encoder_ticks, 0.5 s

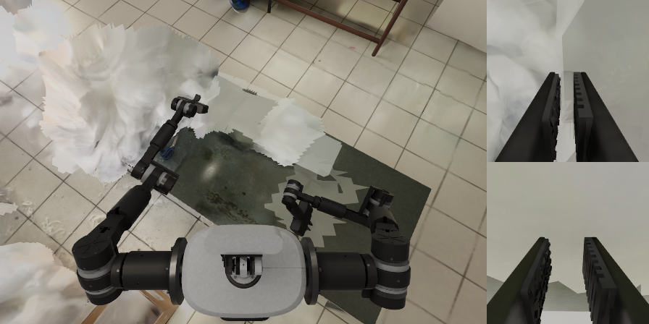R joints -60 70 20 -102 36 123 4, 220 -310 20, -19 -45 -87, 91 -41 1, 20. L joints -139 -98 121 -36 -18 49 -1, 842 237 120, 53 -23 -82, -39 -92 1, 8. Camera -30 -4 1414, 39 1 -92, 0 -100 -1
1363,2844,2271,887,2462,3447,2099,20,462,935,3424,1636,1843,2601,2032,8

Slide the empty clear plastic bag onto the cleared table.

1343,2881,2257,886,2450,3463,2132,21,462,935,3424,1636,1843,2601,2032,0
